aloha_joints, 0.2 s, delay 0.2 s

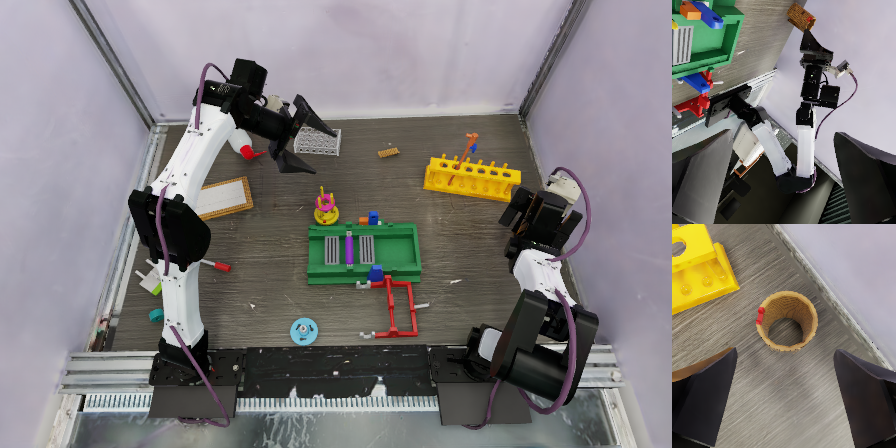R joints -25 68 30 8 11 5, 301 -469 113, 70 -51 -50, -58 -81 2, 84. L joints -18 122 128 -69 48 -58, 387 23 287, 6 -80 -59, 44 -51 74, 87. Camera -171 -29 950, 50 2 -87, -1 -100 -3
[-0.317, 2.122, 2.234, -1.199, 0.837, -1.020, 0.99, -0.430, 1.185, 0.515, 0.139, 0.184, 0.096, 0.95]

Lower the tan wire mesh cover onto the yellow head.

[-0.296, 2.173, 2.280, -1.233, 1.029, -1.046, 1.00, -0.429, 1.187, 0.515, 0.127, 0.180, 0.094, 0.96]
